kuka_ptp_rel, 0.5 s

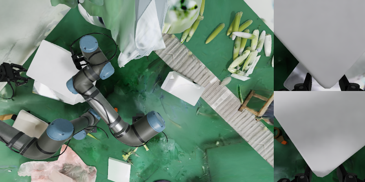R joints -54 -109 -60 -105 110 -79, 516 75 650, -24 27 -93, 90 42 -11, 44. L joints -39 -98 -71 -117 73 123, 460 475 645, 4 -42 -91, -94 -32 10, 48. Camera 452 -213 1565, -10 0 -99, 1 -100 0

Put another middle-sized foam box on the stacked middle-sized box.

R: PTP_REL {A1 0.59, A2 -0.10, A3 0.20, A4 0.24, A5 -0.22, A6 0.20}
R: GRIP(34.0)
L: PTP_REL {A1 0.80, A2 -0.02, A3 0.01, A4 -0.32, A5 -0.05, A6 0.13}
L: GRIP(37.9)
